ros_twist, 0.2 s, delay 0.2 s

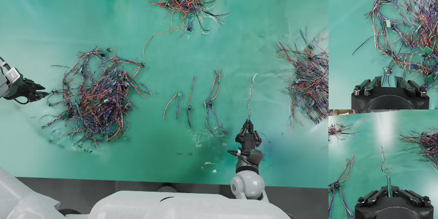R 339 -307 63, 79 -16 -59, -20 -98 0, 10. L 428 502 70, 20 -23 -95, -75 -66 0, 30. Camera 145 17 1244, 19 1 -98, 4 -100 0

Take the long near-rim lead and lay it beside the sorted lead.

right_twist: {linear: {x: -0.003, y: -0.003, z: -0.109}, angular: {x: 0.00, y: 0.00, z: 0.00}}
right_gripper: {position: 0.000}
left_twist: {linear: {x: 0.009, y: -0.019, z: -0.088}, angular: {x: 0.00, y: 0.00, z: 0.00}}
left_gripper: {position: 0.031}
